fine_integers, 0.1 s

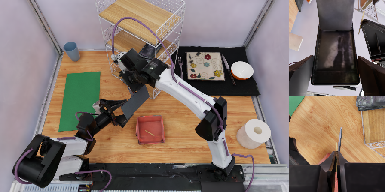R 322 84 228, 42 44 -79, 71 -71 -1, 2. L 242 102 181, 69 -72 -4, 35 29 89, 75. Camera -162 5 971, 51 2 -86, 1 -100 -2
32184,8372,22828,-25451,-10515,-8564,152,24227,10232,18136,13144,9315,2237,7479

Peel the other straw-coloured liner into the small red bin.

33728,9465,24411,-24824,-10554,-9572,0,23577,9861,18441,13230,9009,2005,3444
